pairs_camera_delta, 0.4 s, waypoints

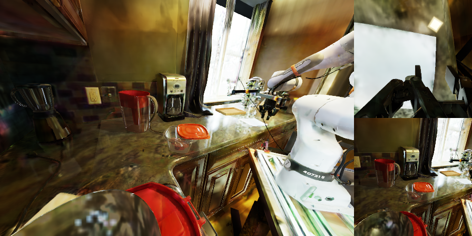R 707 -1 890, -3 94 35, 24 35 -91, 40. Camera 363, 4 -93 -37

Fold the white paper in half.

position x=-5 y=+47 z=+8 rotation rx=+0.7 ry=+0.7 rz=+0.4 grip=+1
